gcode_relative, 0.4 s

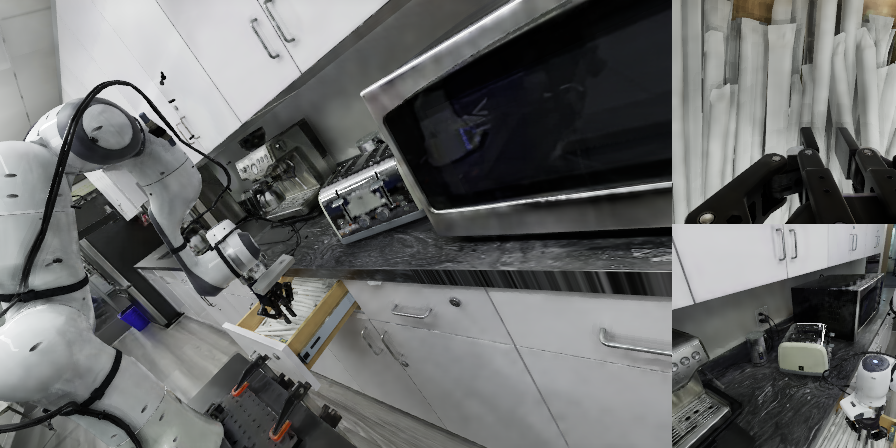R 367 218 -92, -1 0 -100, -99 -14 1, 18. Camera 130 -686 371, 50 81 -32, 62 -58 -53

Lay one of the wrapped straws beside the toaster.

G91 G1 X-0.8 Y0.0 Z-10.4 A0.3 B0.0 C0.0 S17.9
